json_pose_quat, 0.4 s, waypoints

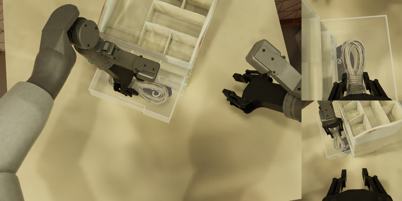R 369 -166 287, 52 48 -71, 68 -73 0, 33. L 466 25 96, -27 -42 -87, -84 54 1, 34. Camera 182 45 1048, 24 -5 -97, -19 -98 0
{"right": {"position": [0.369, -0.166, 0.287], "rotation": [0.139, -0.859, -0.341, -0.357], "gripper": 0.033}, "left": {"position": [0.466, 0.025, 0.096], "rotation": [0.228, 0.466, -0.846, 0.122], "gripper": 0.034}}

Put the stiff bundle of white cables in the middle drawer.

{"right": {"position": [0.369, -0.166, 0.288], "rotation": [0.139, -0.859, -0.340, -0.356], "gripper": 0.034}, "left": {"position": [0.467, 0.024, 0.096], "rotation": [0.228, 0.467, -0.845, 0.122], "gripper": 0.048}}
